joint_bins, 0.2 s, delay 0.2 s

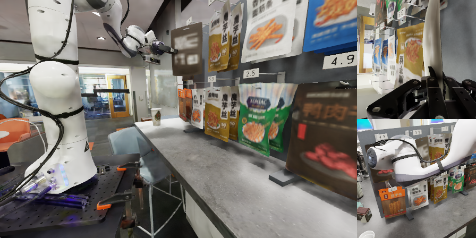R joints 26 4 43 -100 -70 75 107, 434 354 517, 71 -63 -31, 65 76 -3, 7. Camera 316 -531 291, 13 97 -19, 99 -14 -3

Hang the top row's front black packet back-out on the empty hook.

128 129 128 129 128 128 128 20
